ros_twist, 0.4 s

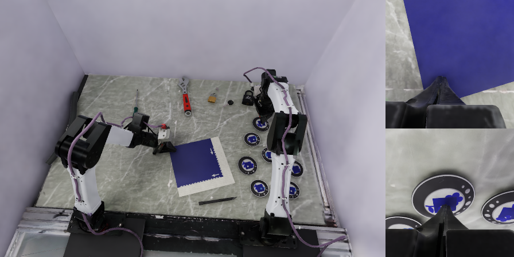R 491 -331 31, 14 -2 -99, 31 -95 6, 0. L 319 61 20, 2 -92 -40, -100 -2 0, 0. Camera -133 -42 920, 53 3 -85, 6 -100 1

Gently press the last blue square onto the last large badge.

right_twist: {linear: {x: -0.038, y: 0.056, z: 0.127}, angular: {x: 0.00, y: -0.16, z: 0.00}}
right_gripper: {position: 0.000}
left_twist: {linear: {x: 0.036, y: 0.053, z: 0.172}, angular: {x: 0.05, y: -0.10, z: 0.39}}
left_gripper: {position: 0.040}
